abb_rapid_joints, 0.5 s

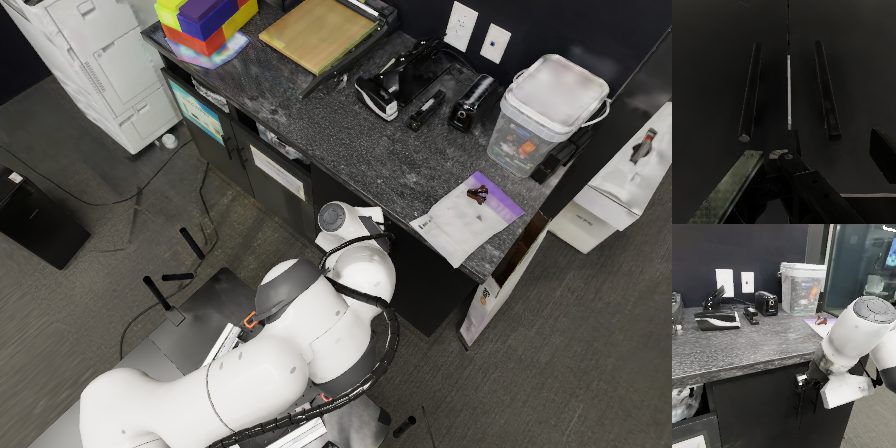R joints -21 66 29 -92 -101 161 80, 701 115 -103, 45 1 -89, -3 100 0, 55. Camera 215 -209 1060, 33 31 -89, 68 -73 0
MoveAbsJ [-21.5,65.6,29.3,-92.2,-101.5,160.6,79.9], vmax, fine, tool0;
g_MoveTo 55.2;

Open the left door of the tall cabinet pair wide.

MoveAbsJ [-19.2,73.8,28.7,-82.7,-100.1,161.5,75.7], vmax, fine, tool0;
g_MoveTo 50.4;
